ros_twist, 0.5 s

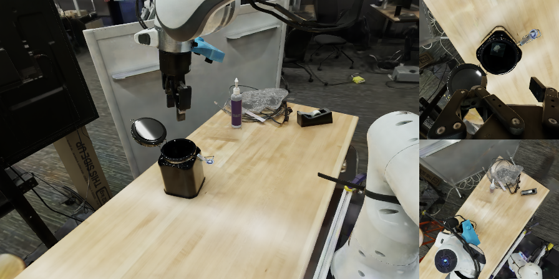R 523 2 287, 13 6 -99, -86 50 -8, 68. Camera 112 421 599, 48 -66 -58, -83 -55 -6

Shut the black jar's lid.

twist: {linear: {x: 0.190, y: 0.022, z: -0.047}, angular: {x: -0.06, y: 0.42, z: 0.77}}
gripper: {position: 0.068}
